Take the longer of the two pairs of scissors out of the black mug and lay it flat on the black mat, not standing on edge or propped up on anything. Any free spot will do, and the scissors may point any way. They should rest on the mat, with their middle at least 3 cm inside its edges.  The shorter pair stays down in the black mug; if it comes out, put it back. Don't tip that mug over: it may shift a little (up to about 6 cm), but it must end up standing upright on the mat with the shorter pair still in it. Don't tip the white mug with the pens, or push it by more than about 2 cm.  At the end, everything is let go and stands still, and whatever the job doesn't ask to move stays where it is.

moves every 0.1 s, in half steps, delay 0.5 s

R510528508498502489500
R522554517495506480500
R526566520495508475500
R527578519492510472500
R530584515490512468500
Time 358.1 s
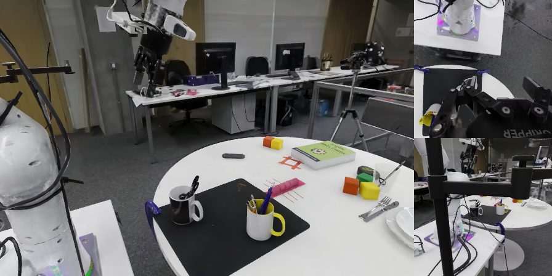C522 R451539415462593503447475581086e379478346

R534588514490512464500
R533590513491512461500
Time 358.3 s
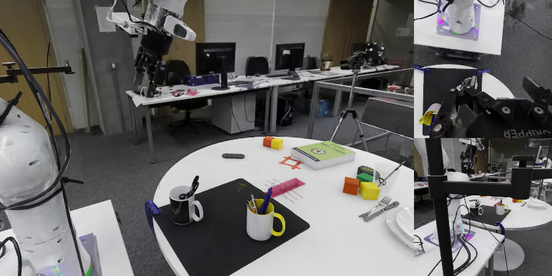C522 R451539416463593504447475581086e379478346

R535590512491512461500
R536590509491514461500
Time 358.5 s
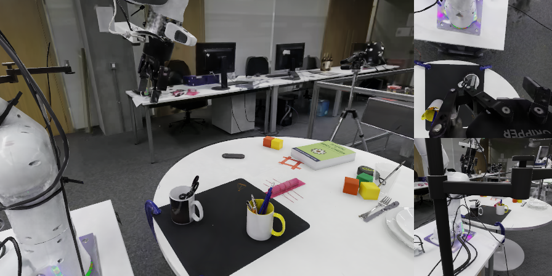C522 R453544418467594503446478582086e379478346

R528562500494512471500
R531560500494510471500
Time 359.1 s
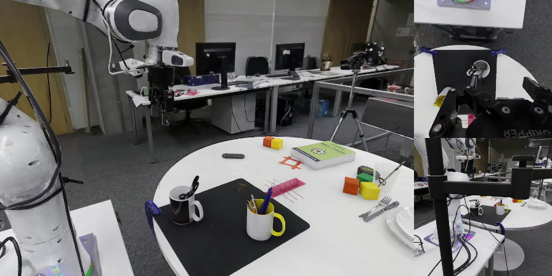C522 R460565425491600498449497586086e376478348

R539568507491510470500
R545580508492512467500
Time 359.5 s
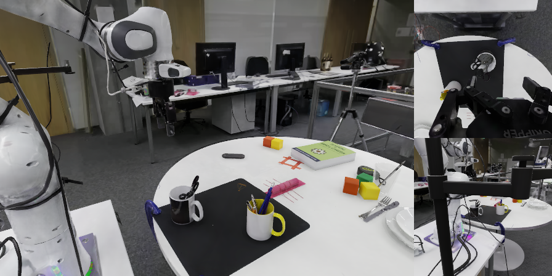C522 R464575426505600496453505588086e375478351

R541568506493510474500
R542572508494510471500
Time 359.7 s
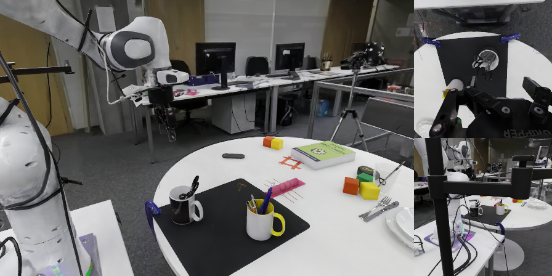C522 R465579427509599495455508589086e375478352

R534564505495508475500
R528558504497506483500
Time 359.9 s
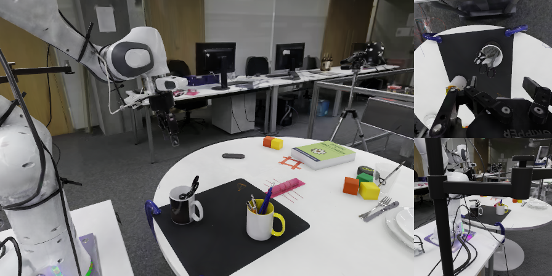C522 R468585428518598492458515590086e376477355

R527546502499504487500
R526540501498504489500
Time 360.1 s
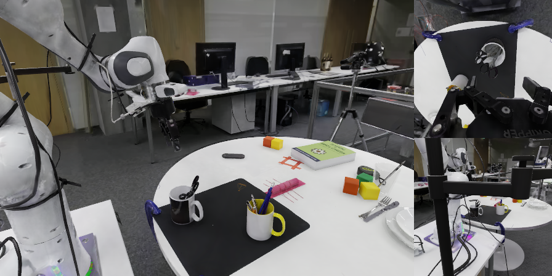C522 R470590428523597490461518590086e378477359

R523534500499504491500
R520528502500502493500
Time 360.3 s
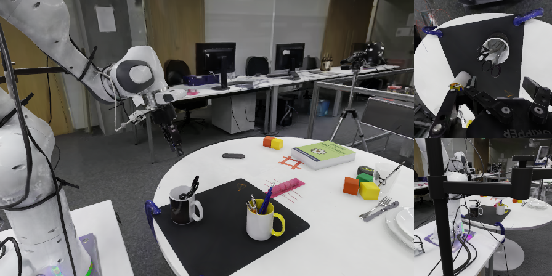C522 R473595429530595488465523591086e380476363

R518524503501502495500
R516520504501502495500
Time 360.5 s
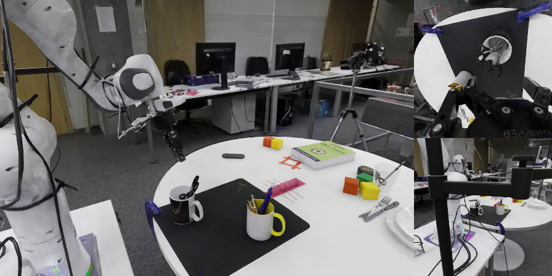C522 R474599429534593486467525591086e383476367

R516518504501502495500
R516518504501502495500
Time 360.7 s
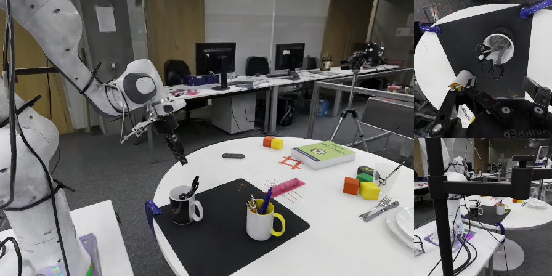C522 R475602429536592486468526591086e384475369

R515514505
R513510506
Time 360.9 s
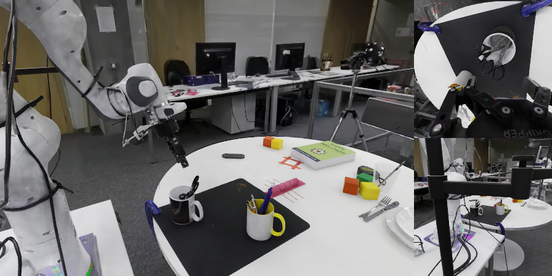C522 R476604429537592485469527591086e387475371

R511504507
R510500508
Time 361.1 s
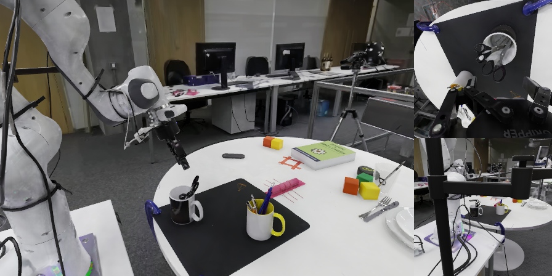C522 R477606428538591485469528591086e389475372

R510496508
R511496507
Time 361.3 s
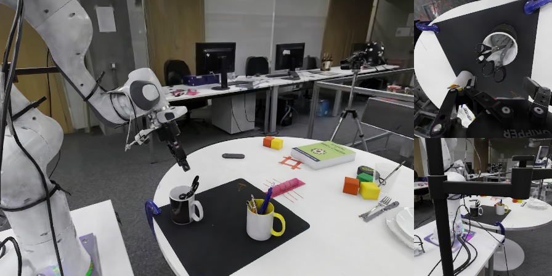C522 R477607428538591484470528591086e390475373

R510498505
R507498503
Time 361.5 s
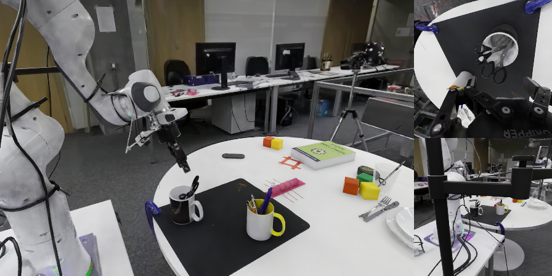C522 R477608428538591484470528591086e391475374

hold
hold
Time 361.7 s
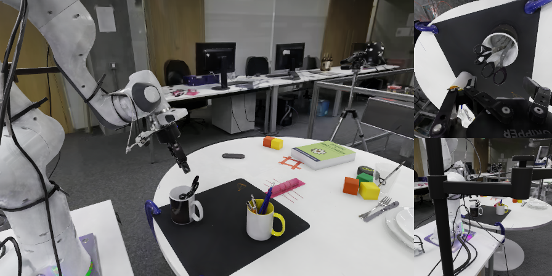C522 R478609428538591484470528591086e391475374

hold
hold
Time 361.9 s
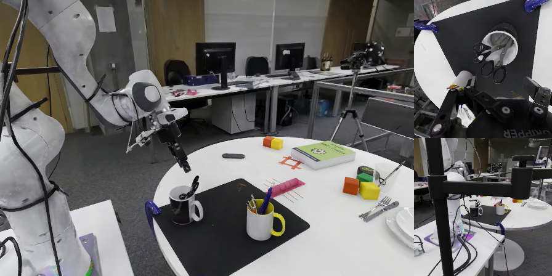C522 R478608429539591485470528591086e391475374

hold
R513522495499506498500
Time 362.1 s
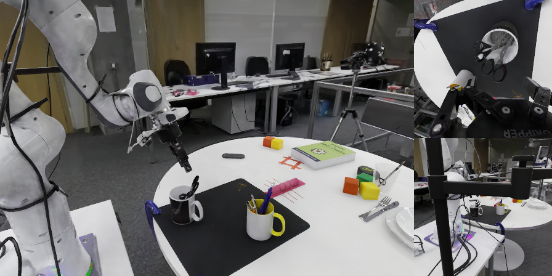C522 R479608429540591485471528591086e392475374

R524538490499510498500
R527546491500510500500
R525550495502510503500
R521546499503508505500
R515540502505506504500
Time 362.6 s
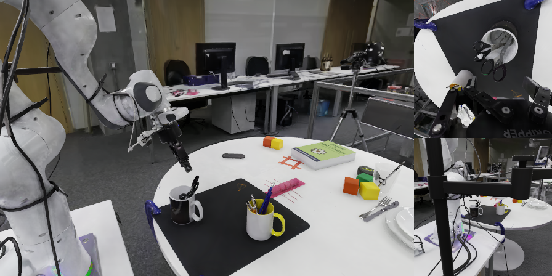C522 R479608429540590485471528591086e392475375

R511534503503506505500
R508528502
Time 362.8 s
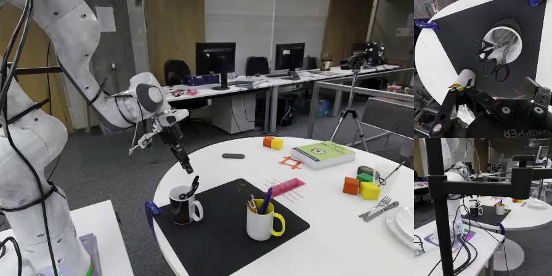C522 R480609428542589483473530592086e393475375

R505518501
R506516499
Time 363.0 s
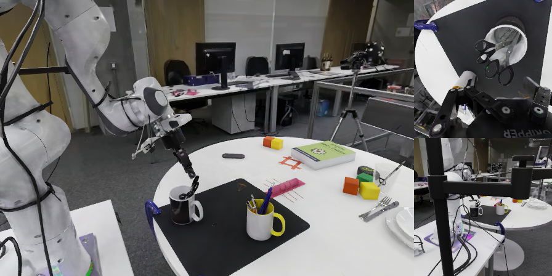C522 R482613426541589482475530592086e399475377

R507516496
R508516493
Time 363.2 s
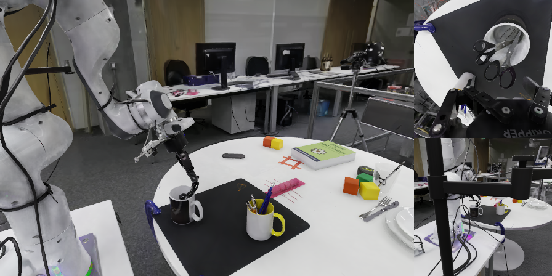C522 R484616426540590482477529593086e406475376

R508518493
R507514491
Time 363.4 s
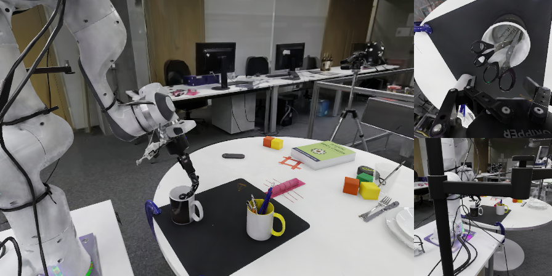C522 R485618426539590483477527593086e411475376

R505508490
R505504490
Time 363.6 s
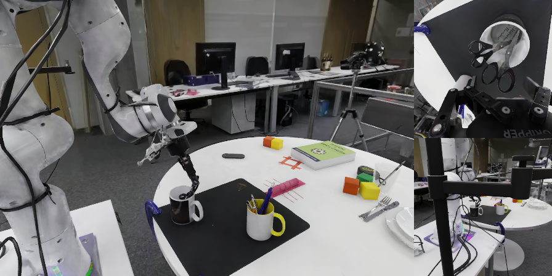C522 R485619427539591484477527594086e413476376

R504500488495502499500
R506500487493502497500
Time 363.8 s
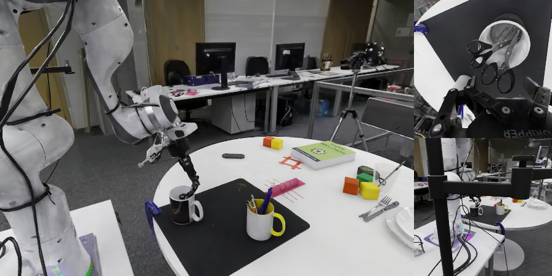C522 R485621427539591484477526594086e415476375

R506500487493502497500
R504500491
